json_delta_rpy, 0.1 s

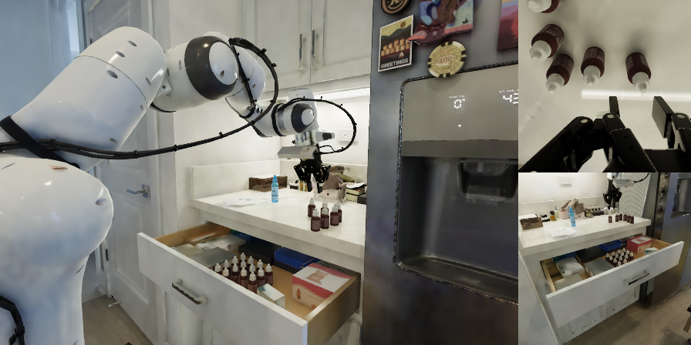R 782 -209 105, 24 -12 -96, 37 93 -2, 37. Camera -183 -369 278, 93 36 -12, 36 -93 0

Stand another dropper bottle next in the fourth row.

{"arm": {"rotation": {"roll": 0.0, "pitch": 0.0, "yaw": 0.1}}}
